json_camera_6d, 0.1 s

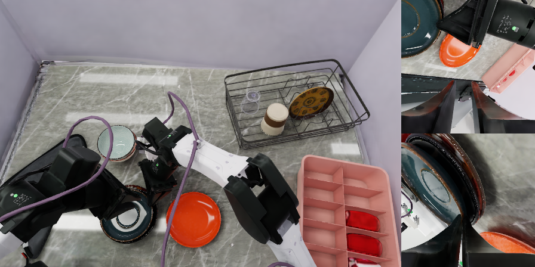R -140 183 792, -55 64 54, 68 -2 73, 4. L -159 150 655, 39 8 92, 61 -77 -20, 24. Camera 827, 2 -49 -87
{"right": {"position": [-0.140, 0.183, 0.792], "rotation": [-0.482, -0.765, 0.427, 0.684, -0.024, 0.729], "gripper": 0.004}, "left": {"position": [-0.159, 0.150, 0.655], "rotation": [-0.690, -0.634, 0.350, 0.607, -0.770, -0.198], "gripper": 0.024}}

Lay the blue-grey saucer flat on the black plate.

{"right": {"position": [-0.138, 0.183, 0.793], "rotation": [-0.476, -0.768, 0.428, 0.693, -0.027, 0.721], "gripper": 0.000}, "left": {"position": [-0.159, 0.150, 0.655], "rotation": [-0.690, -0.634, 0.350, 0.607, -0.770, -0.198], "gripper": 0.024}}
